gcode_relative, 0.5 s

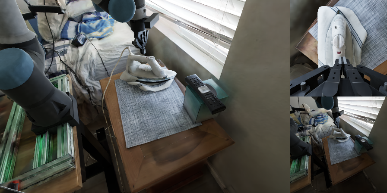R 448 148 188, 0 0 -100, -75 -66 0, 1. Camera 248 -468 559, 18 65 -74, 91 -39 -13

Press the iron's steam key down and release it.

G91 G1 X0.4 Y-0.4 Z0.2 A0.0 B0.0 C0.0 S0.2
